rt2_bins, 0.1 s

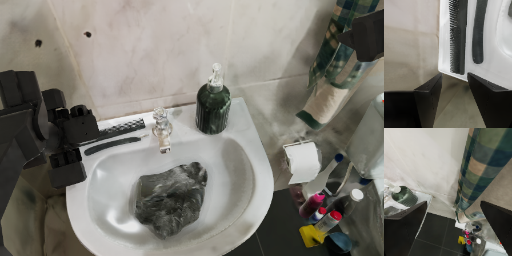R 351 -314 264, 73 -1 -69, -1 -100 -1, 86. L 542 215 39, 48 -16 -86, -85 13 -50, 39. Camera 131 131 579, 48 -26 -84, -47 -88 0

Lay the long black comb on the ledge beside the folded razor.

0 128 128 128 128 128 128 0 127 129 131 128 128 128 140
